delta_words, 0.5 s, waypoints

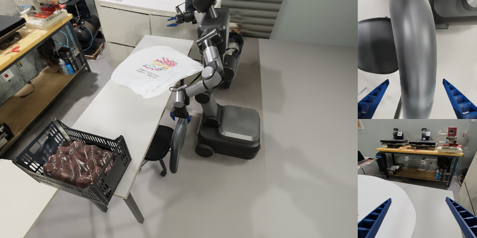R -104 793 1866, -97 25 2, 1 -3 100, 101. L 5 1166 988, 4 99 13, 96 -1 -27, 101. Camera 1016, -1 76 66, 100 1 0

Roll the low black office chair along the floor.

L down 5 away 1 tipaway 0 close 56
